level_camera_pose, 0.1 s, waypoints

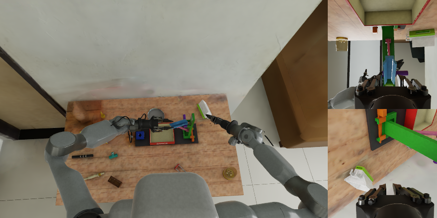R 265 1129 515, -52 55 65, -75 -65 -5, 19. L 48 1097 445, 99 16 5, -5 0 100, 37. Camera 1272, 0 90 44, 100 0 0
R566782379448555565425435495019 L512774361599516505495500600037

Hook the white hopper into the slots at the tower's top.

R568782383449559563419442489019 L511774361599516505495500600037
